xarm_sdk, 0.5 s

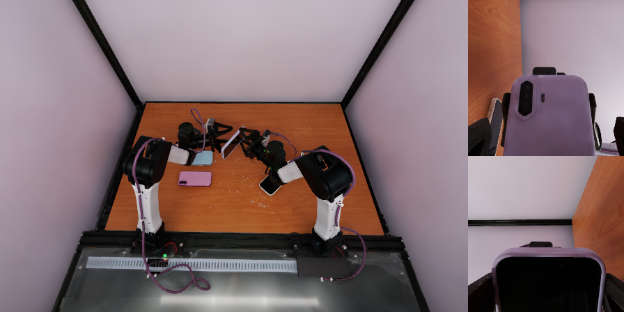R 414 -14 143, 73 68 -2, -2 -1 -100, 75. L 412 37 146, 23 -97 -1, 2 -1 100, 89. Camera -118 0 851, 52 2 -85, 2 -100 -2
right.set_servo_cartesian([413.7, -13.7, 143.2, -91.0, 0.3, -46.8])
right.set_gripper_position(713)
left.set_servo_cartesian([412.4, 36.5, 146.0, 90.6, 0.9, 13.3])
left.set_gripper_position(845)

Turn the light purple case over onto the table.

right.set_servo_cartesian([415.2, -13.4, 142.5, -91.3, 0.3, -46.8])
right.set_gripper_position(328)
left.set_servo_cartesian([412.4, 36.5, 146.1, 90.6, 0.8, 13.4])
left.set_gripper_position(850)
